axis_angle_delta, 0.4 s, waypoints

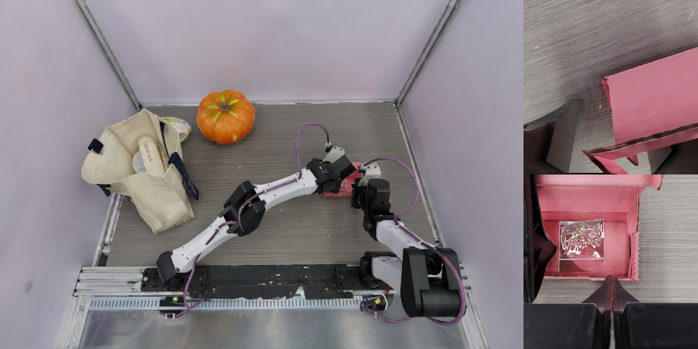R 286 -303 44, 84 2 -55, 3 -100 0, 0. L 339 -197 21, 62 -18 -77, -31 -95 -3, 65. Camera -168 12 962, 50 1 -87, -1 -100 -2

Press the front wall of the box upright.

right position: 0.9 -0.4 0.4; rotation: 0.02 1.00 -0.01 1.7
left position: -0.3 0.5 -0.9; rotation: 0.91 0.32 -0.26 1.7; gripper: 6.5
